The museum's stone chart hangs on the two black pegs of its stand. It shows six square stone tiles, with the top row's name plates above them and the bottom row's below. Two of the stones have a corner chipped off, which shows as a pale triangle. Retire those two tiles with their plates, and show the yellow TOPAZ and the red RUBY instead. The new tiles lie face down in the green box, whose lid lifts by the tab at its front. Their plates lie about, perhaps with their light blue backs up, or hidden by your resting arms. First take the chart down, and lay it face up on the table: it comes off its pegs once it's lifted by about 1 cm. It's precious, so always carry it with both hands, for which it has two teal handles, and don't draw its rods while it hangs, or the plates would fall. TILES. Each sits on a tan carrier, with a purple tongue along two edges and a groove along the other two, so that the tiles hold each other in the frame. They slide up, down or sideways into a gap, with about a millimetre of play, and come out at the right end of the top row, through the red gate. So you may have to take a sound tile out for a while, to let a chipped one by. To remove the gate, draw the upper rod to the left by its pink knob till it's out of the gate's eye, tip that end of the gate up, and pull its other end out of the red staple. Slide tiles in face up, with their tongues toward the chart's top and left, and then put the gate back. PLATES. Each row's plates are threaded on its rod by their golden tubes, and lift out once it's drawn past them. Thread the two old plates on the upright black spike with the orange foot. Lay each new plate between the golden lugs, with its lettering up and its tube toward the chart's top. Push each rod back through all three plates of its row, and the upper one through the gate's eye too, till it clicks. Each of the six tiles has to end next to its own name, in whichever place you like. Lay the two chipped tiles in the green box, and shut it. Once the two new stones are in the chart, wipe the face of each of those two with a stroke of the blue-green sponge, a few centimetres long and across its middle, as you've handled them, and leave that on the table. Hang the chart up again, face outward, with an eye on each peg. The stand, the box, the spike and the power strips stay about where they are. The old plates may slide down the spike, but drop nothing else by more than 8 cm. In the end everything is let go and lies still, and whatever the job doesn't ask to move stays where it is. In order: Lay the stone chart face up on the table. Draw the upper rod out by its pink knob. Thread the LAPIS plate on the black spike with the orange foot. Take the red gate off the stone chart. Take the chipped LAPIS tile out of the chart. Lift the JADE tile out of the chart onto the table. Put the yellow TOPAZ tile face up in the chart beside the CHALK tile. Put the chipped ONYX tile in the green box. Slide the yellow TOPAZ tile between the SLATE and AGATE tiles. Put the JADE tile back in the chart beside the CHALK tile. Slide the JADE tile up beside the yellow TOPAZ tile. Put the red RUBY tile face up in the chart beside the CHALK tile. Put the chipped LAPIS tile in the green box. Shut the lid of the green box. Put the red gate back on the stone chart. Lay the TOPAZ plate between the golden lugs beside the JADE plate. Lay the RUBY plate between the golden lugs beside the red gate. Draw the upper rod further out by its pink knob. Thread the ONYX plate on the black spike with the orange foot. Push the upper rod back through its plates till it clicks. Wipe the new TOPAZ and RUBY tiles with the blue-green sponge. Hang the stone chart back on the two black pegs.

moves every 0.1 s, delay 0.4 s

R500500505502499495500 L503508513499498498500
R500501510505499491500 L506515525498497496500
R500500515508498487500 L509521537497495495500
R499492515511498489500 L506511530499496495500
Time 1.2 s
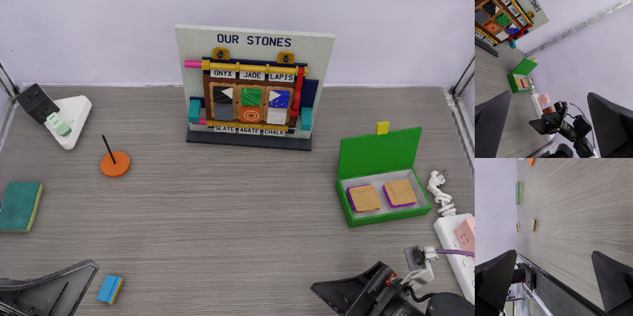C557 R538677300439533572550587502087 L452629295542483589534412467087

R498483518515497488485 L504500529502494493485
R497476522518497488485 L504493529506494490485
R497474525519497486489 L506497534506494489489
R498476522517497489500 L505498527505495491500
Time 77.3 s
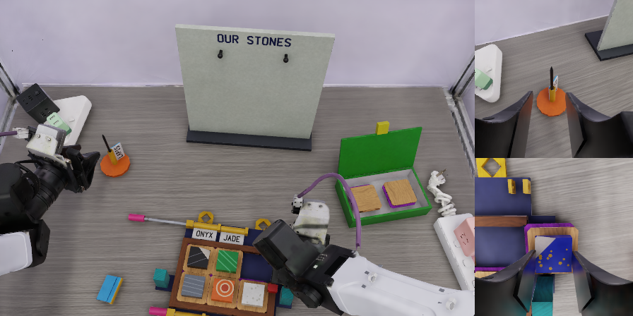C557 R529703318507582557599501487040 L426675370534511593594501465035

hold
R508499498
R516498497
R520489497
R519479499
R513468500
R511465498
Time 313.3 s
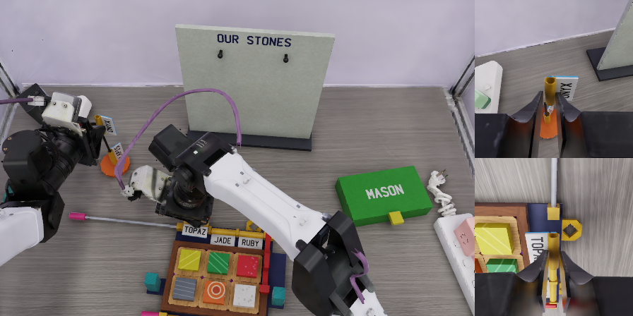C557 R478699340469595502511501599011 L432668379528514595596500472012

R493504503 L494479504508498498490
R494504503 L494480503507498498490
R494504502 L494480503507498498490
R494504502 L495482503506498498490
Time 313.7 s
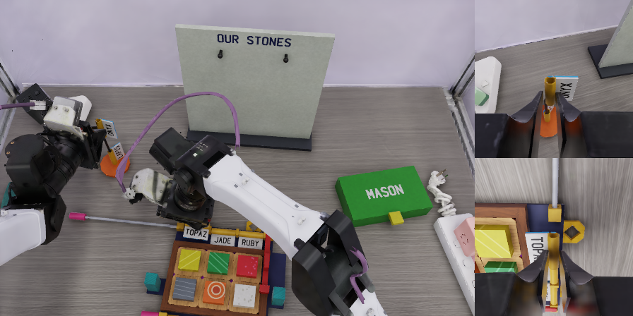C557 R478701340470595502511502599011 L432670379527514595596500472012

R495504501 L496485502505499498490
R496504500 L498488501504499499490
R499504500 L500491500
L501494500
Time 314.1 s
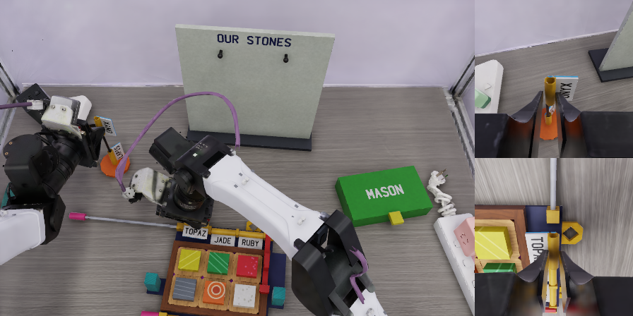C557 R478701341469595503511500599011 L431668380526511596596499473012

L501496499
L501497499
L501497499
L501498499
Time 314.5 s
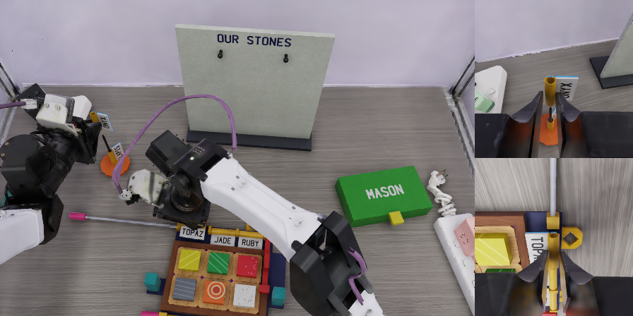C557 R476702341469595505512499599011 L430666381525508596597499475012

L501499499
hold
hold
L501502500
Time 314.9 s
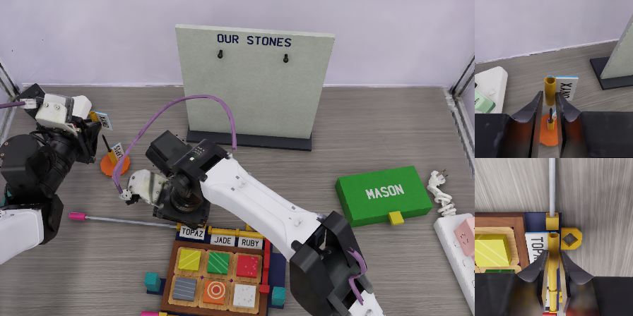C557 R476702341469595505512499599011 L430665381525507596597499475012

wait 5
R500504499 L501507500
R499509499 L502513500501500500490
R499508500 L501518501
R497503502 L501521502
R496499503 L500518504
R497499503 L501514503
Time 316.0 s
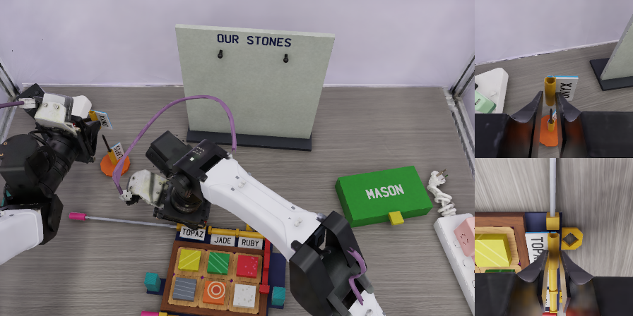C557 R477704340470595503512500599011 L430666380525507597597499475012

R502499502 L501507503
R507499502 L501505503
R508497501 L501507502
R507491500 L501508502
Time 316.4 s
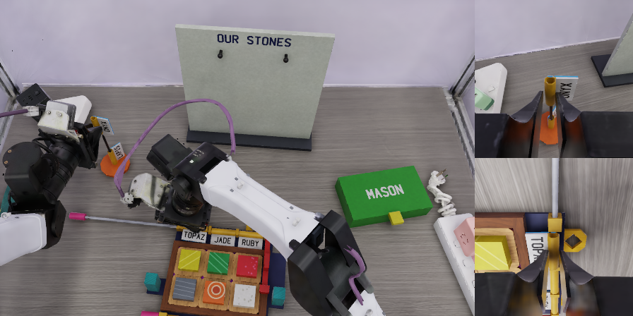C557 R477705340470595503512500599011 L430669380525507597597499475012

R506492500 L501508502
R506492499 L501506501
R506492499 L501503500
R506492499
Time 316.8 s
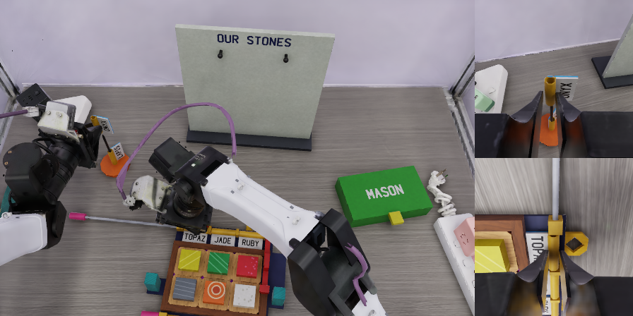C557 R477707340469595504512500599012 L430669380525505597597500475012

R506492499
R506492499
R506492499
R506495499
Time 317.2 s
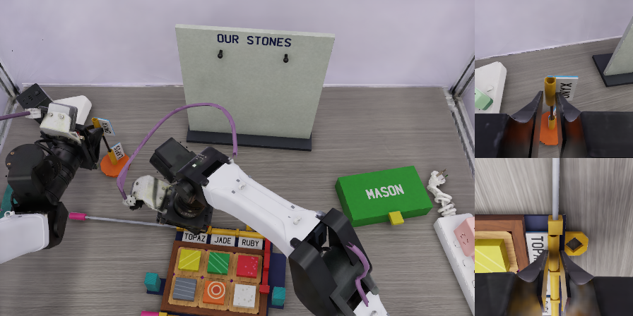C557 R477706340469595504512499599012 L430671381525506597597500475012

R505499500
R504501500500500498490
R504502501
R504502500
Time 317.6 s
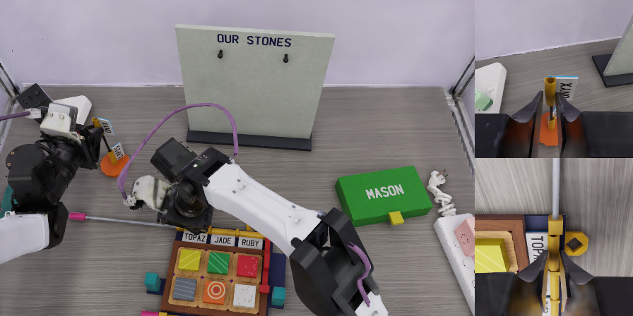C557 R477706340468595504511499599012 L430671381525506597597500475012

R504502501
R504502501
R504502501
R504502501
R504502500
R501502500500500496490
R499502500499500494490
R499502500499501494490
R499507499499500495490
R498512495498500497490
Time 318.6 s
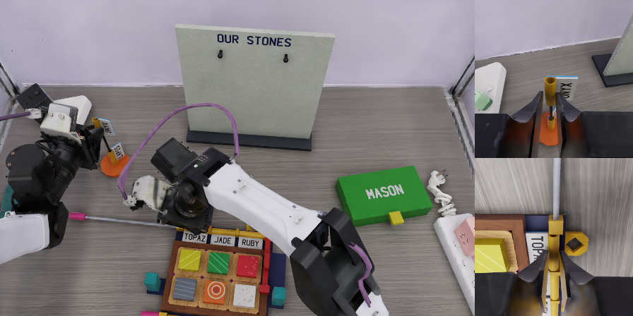C557 R477706340468595504511499599012 L430671380525506597597500475012

R496512495
R496512496
R496512496
R497512496
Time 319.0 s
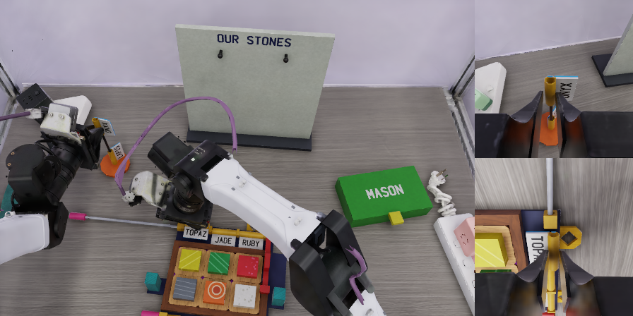C557 R478704341471596505511498599012 L430671380525506597597500475012

R498511497
R499511498
R499507498
hold
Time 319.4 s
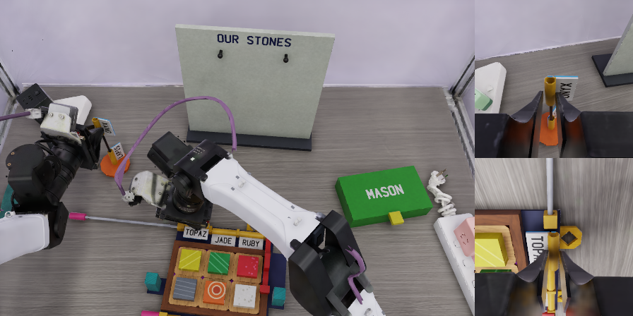C557 R478704341472596504511499599012 L430671380525506597597500475012

hold
hold
hold
hold
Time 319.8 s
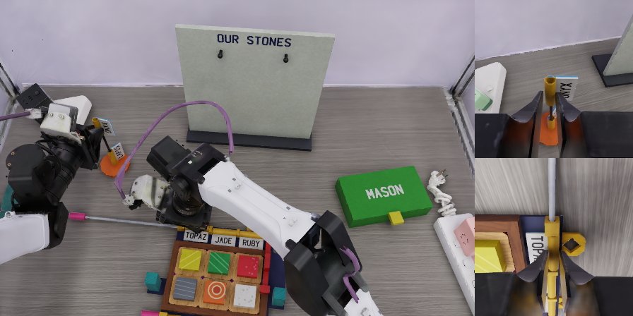C557 R478707341473596503511500599012 L430671380525506597597500475012

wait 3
R500499499500500500514 L500503500
R500499499500500500506 L500507500
R504490498500500500505 L500512501
R506482498 L500516501
R508476499 L500522502
R508472500 L500524502
R505469503503499503500 L499523501
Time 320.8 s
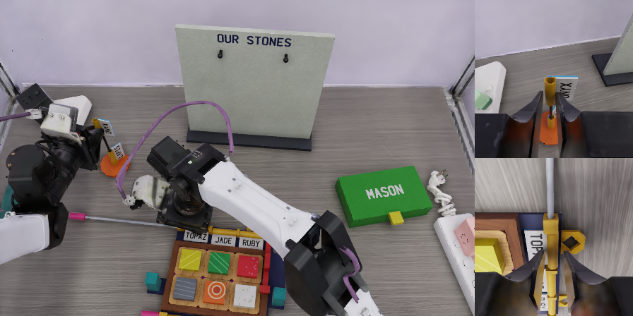C557 R479707341475597504512500599018 L430672380525507597597499475012

R501469505504499505500 L499515501
R500469505504499505500 L499509501
R500470506504499505500 L499507502
R499472505503499505500 L499509502
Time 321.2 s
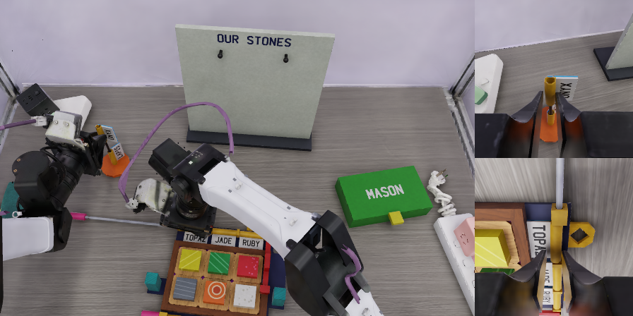C557 R481707338478598501512502599017 L430679380525508596597499475012

R498472507504499506500 L499512501
R497471507504499506500 L499513500
R495470509505499507500 L499511501
R495470510505499507500 L499510501
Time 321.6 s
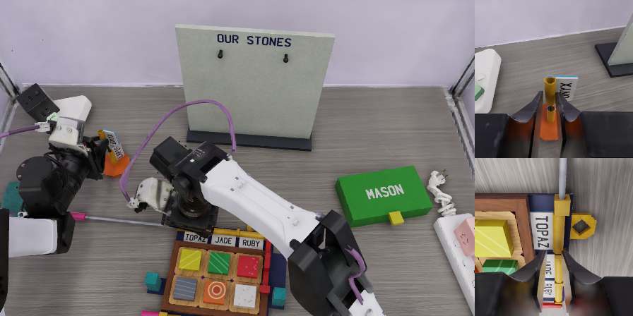C557 R483705337479598500512503599017 L430682380525507597597499475012

R493470511506499508500 L499507501
R492470512506499508500 L499504500
R491470513507499509500
R491470513507499509500
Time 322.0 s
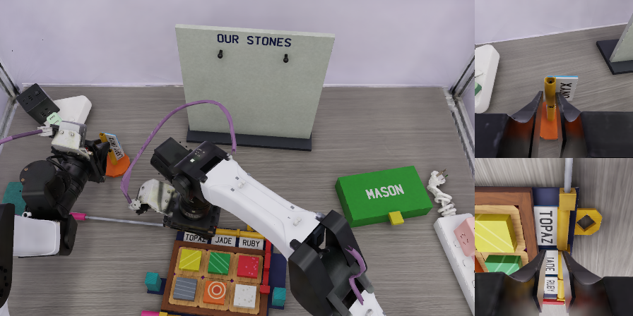C557 R484705336481598499512504599017 L430684380525507597597499475012

R491472512506499509500
R491479510505498507500
R492492506503498505500
R494503503501498502500
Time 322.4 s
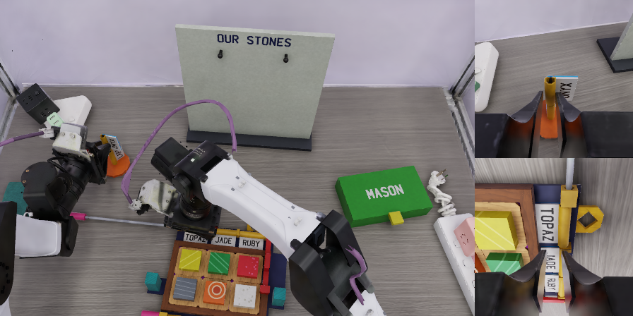C557 R484703337480598499513503599017 L430685380525507597597499475012

R496507500
R499508498
R500508498
R501508499
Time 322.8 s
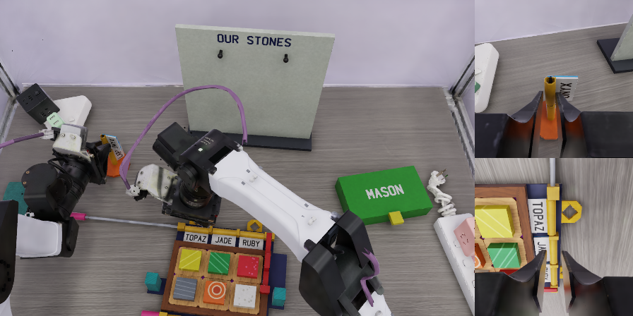C557 R482695340473596505512498599017 L430685380525506597597500475012

R502507498
R502507498
R502507498
R502507498
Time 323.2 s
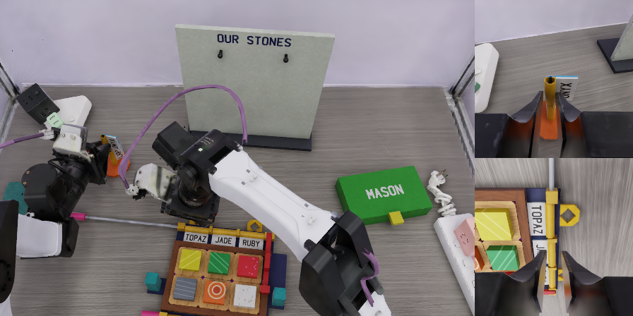C557 R482695340472596505512498599017 L430685380525506597597500475012

R502507498
R509505492499508499500 L501501500499501500525
R516502487499517500500 L501501500499501500525
R521496482500524501530 L501501500499501500523
R516472488506529505530
R509458496512532509523 L498500490
R510459493511533509500 L495499480
R514468489508534507500 L493497472
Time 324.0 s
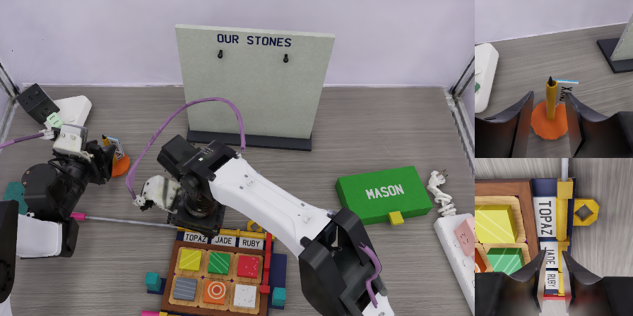C557 R489705333480598500522505597035 L430685380525506597597500475035

R514476488507534505500 L491486473
R514478488507534505500 L491474481507499501500
R515478487507533505500 L493472486508500501500
R515476487508533505500 L494479489504505506500
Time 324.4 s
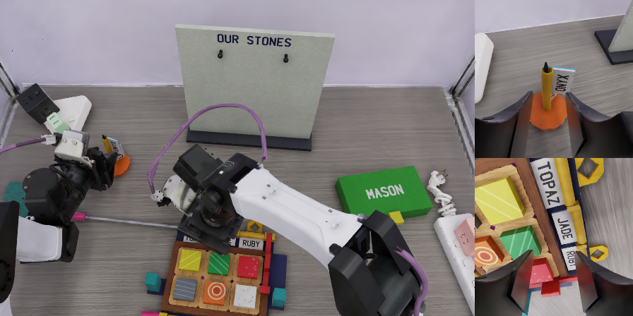C557 R495697328478597512548501588047 L430691374526513596596497474035

R515475487508533505500 L493484491499510511500
R515475487509534505500 L493488492496513516514
R516477487508534504500 L495494491493516519514
R518479486508534504500 L497499493491518521511
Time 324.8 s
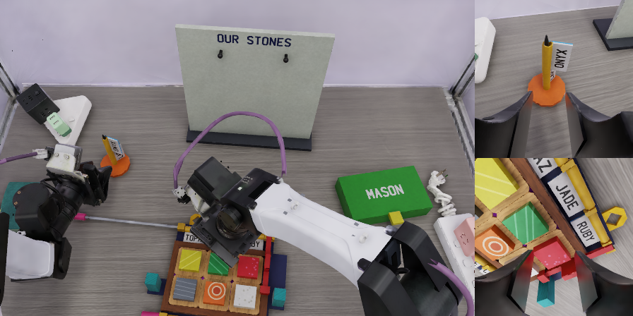C557 R501696323481597517568500573047 L428689369527512596596497473035

R519480487507534504500 L497501493489519521500
R521481486507534503500 L496503491488519521500
R522481486507534503500 L497504488488519521500
R524482484507534502500 L497505486488519521500
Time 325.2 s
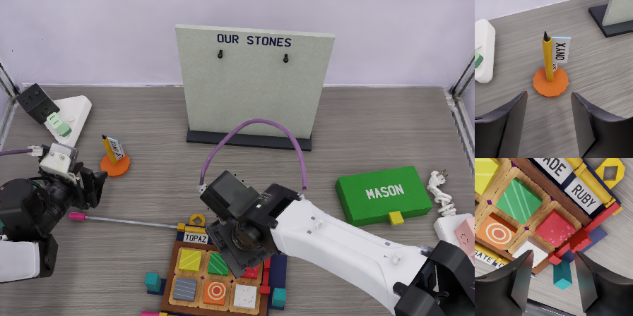C557 R507692317486596525586499551047 L426687366536521591592508462049

R527483481506534501500 L497505485487520521500
R528484481505534500500 L496504485487520520500
R528485481505534500500 L495502484488520520500
R523499487505526499500 L495503482488520520500
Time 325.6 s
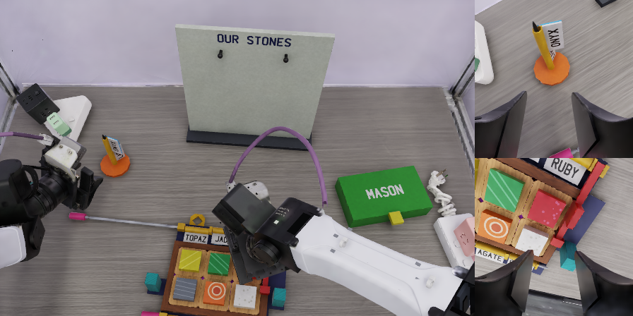C557 R512689312491595531597501525047 L425689365544539581582519447050

R517513493504519498500 L496506480486520520500
R512513498504511498500 L495507481486519520500
R505507503505507499500 L494510481485519520500
R501499507506505500500 L493514479484518520500
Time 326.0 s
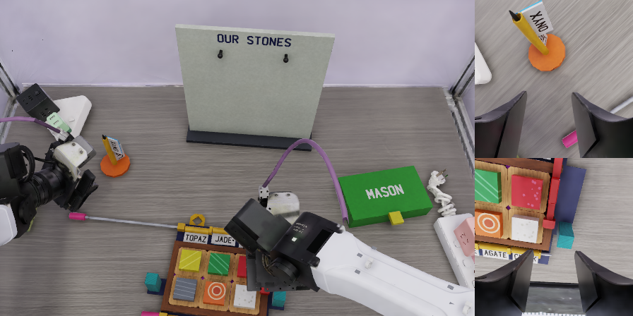C557 R518687306499594534600502498047 L423691362547555568568526431050

R500496507506504499500 L494515478483518521500
R502496506505503499500 L495513478483519521500
R503496505505503498500 L494511479483519521500
R503496504504502498500 L493510478483519521500
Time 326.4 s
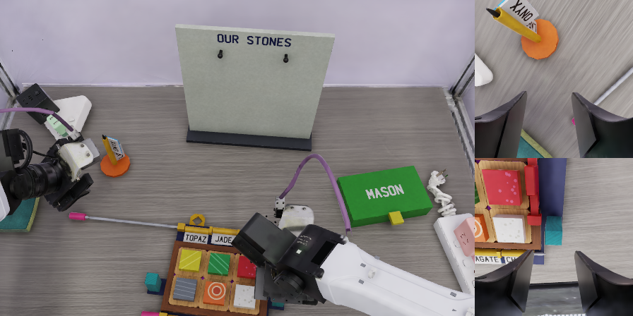C557 R520691304502594533600501491047 L421691360546570555551529419050

R502497503503502499500 L492510477483519521500
R501497502 L492509477483519521500
R501498501 L491508477483519521500
R500498500 L490506478484519521500
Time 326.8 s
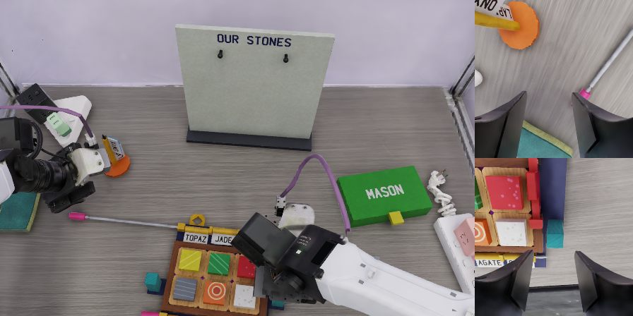C557 R521691305504593536599500489047 L420695357539585536530525408050

R500498500 L490506478484519521500
R500498499 L489505478483519521500
R500498499 L489504479483519522500
L490509481486515517500
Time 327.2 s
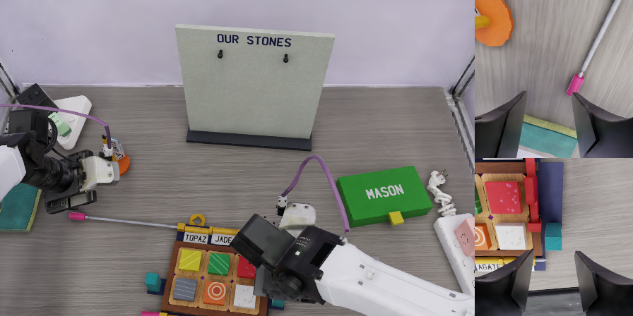C557 R521691305505593537599500487047 L418698354528593522513519403050

L491514483488511513500
L493516486491507508500
L494518488493505506500
L497514489494504504500
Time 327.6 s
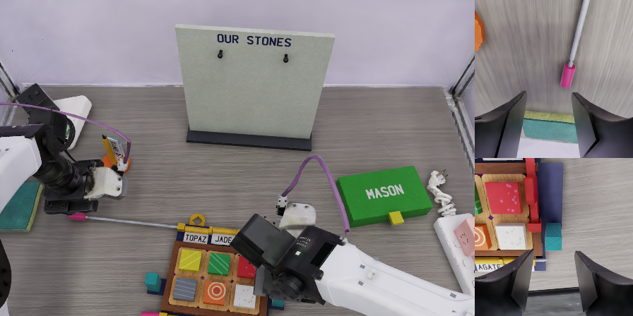C557 R521690305505593538599500487047 L417700351514599508495508400050

L499514490495504503500
L500512491496503502500
L500513491496503502500
L501512491496503502500
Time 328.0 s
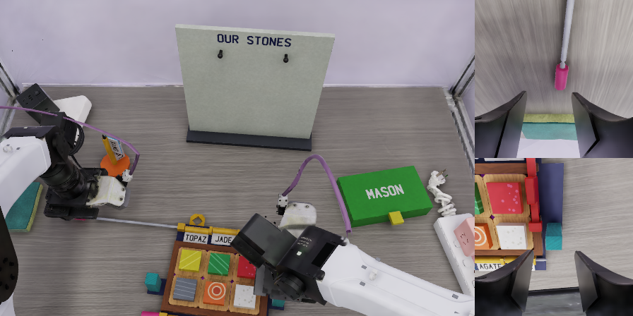C557 R521690306504592538599500487047 L415705350509600503491504400050

L503509492496503502500
L506507491496503502500
L508506490496503502500
L506505489495502502500
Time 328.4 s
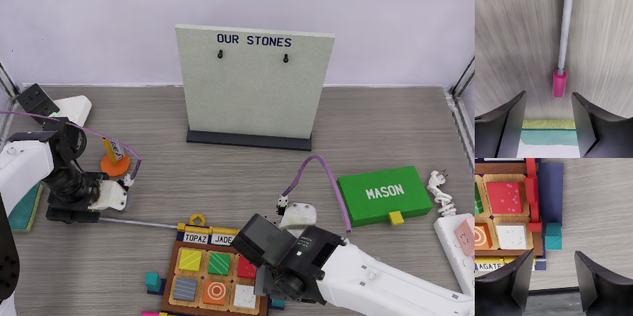C557 R521690305505593538599500487047 L415707350508600503491504400050

L503504489495501502500
L500503490495501502500
L498503490496500502500
L498503490496500502500
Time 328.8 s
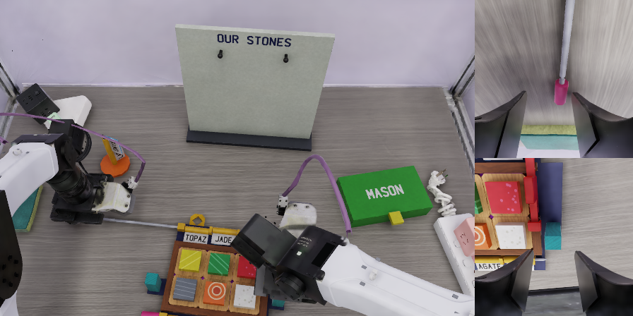C557 R521690305505593537599500487047 L418709350508600504488504401050

L498503490495500502500
L499502490496500501500
L500502491496500501500
L500501492497500500500
L500500494
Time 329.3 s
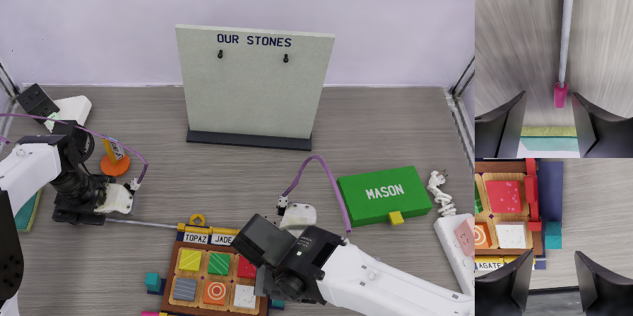C557 R521690305504593537599500487047 L417709350507600503488504401050

L500500496
L500500498
hold
hold
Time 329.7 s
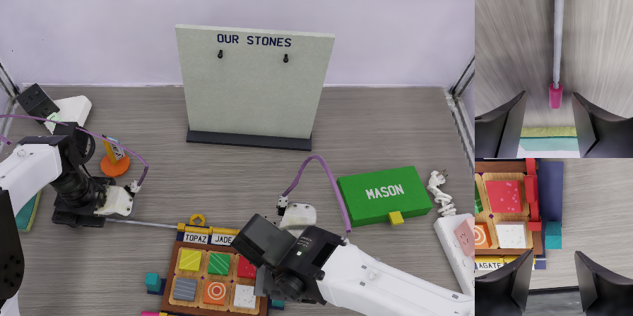C557 R521690305504593537599500487047 L417709348507600500488501401050

hold
R499507500 L500500500500500500460
R499514500 L500501499500500500460
R499521500 L500501499500500500461
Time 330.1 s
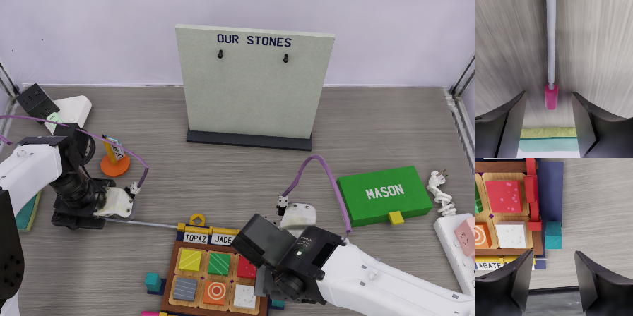C557 R521690305504593537599500487047 L417710347507600500488500401050

R499528500 L500501499500500500487
R499531500 L500501499500500500488
R497532501 L500501499500500500488
R497527502 L500501499
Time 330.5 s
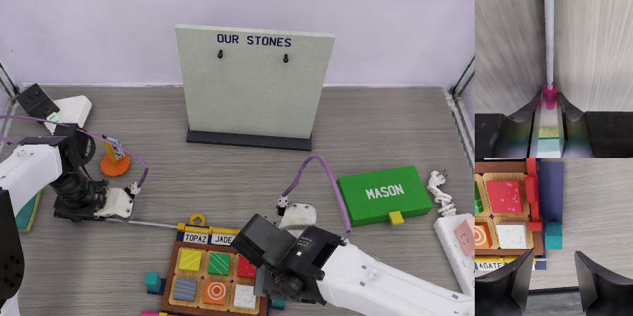C557 R521691305504593537599501487047 L417710347507600500488500401013

R497519502 L501498499
R497513502 L501496499
R499511500 L501496499
R500511499 L501496499
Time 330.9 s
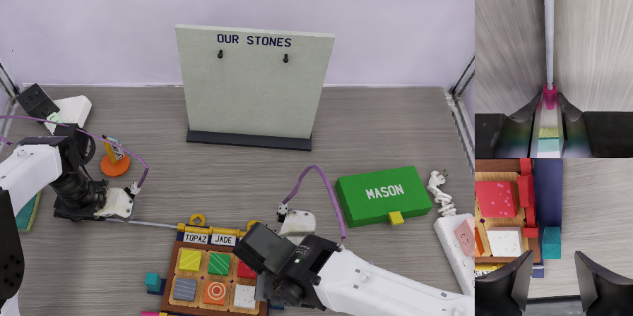C557 R521698305504593537599500487047 L417710347507600500488500401013

R501511499499499499494 L501497499
R501510498499499499494 L502497499
R501507499499499499495 L502497499
R500503500 L502497499
